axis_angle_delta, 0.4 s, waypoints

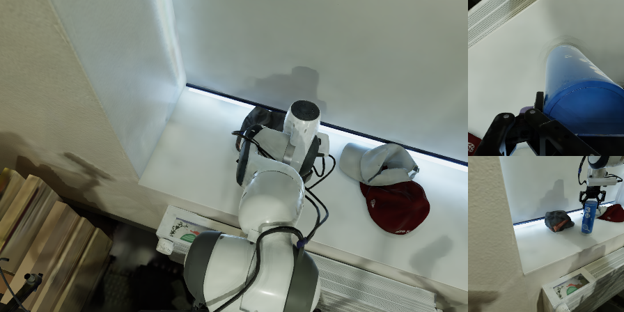R 561 -180 181, -2 -1 -100, 77 63 -2, 77. Camera 49 4 1311, 45 -1 -89, 0 -100 1

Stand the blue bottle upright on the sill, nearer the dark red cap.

position: 0.9 -0.5 -1.4; rotation: 0.20 -0.76 0.63 1.4; gripper: 3.7
